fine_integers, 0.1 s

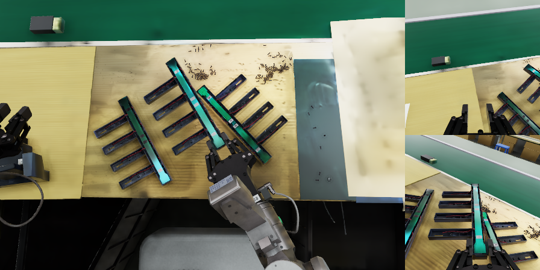R 451 -32 61, 85 41 -34, 49 -85 19, 23. L 472 273 201, 81 -14 -56, -16 -99 2, 28. Camera 360 -38 612, 19 6 -98, 1 -100 -6
45051,-3223,6128,-23317,-7898,-17138,2269,47235,27322,20078,26943,-2031,14210,2782

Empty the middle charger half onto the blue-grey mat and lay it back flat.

45530,-2113,3674,-22794,-6565,-16120,0,47250,27319,20095,26941,-2031,14200,2914
